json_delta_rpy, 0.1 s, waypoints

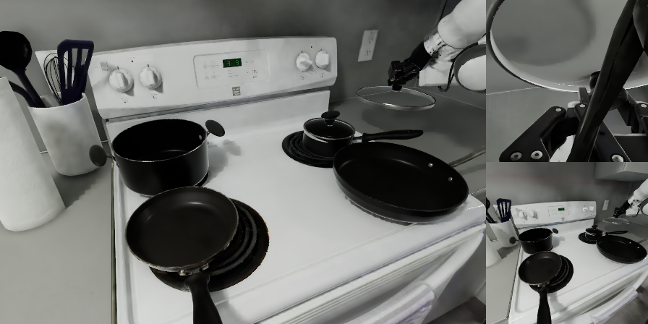R 680 -217 168, 64 -29 -71, 42 91 1, 35. Camera 195 597 404, 73 -41 -54, -49 -87 -1

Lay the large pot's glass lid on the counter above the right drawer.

{"arm": {"position": {"x": 47.9, "y": -52.0, "z": 19.5}, "rotation": {"roll": -2.2, "pitch": -3.9, "yaw": 0.3}, "grip": 0.00}}
